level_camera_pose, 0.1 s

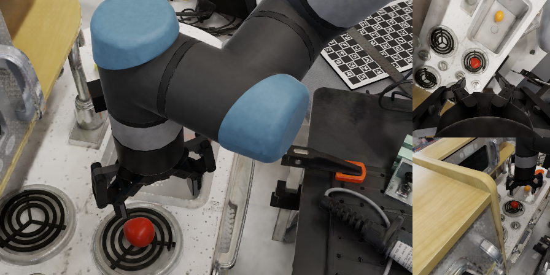R -61 619 368, 1 100 0, 93 -1 36, 85. Camera 775, 0 80 60, 100 0 0
R485655342501600500593499536085

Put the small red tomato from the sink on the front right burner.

R485654342501600500593499536085
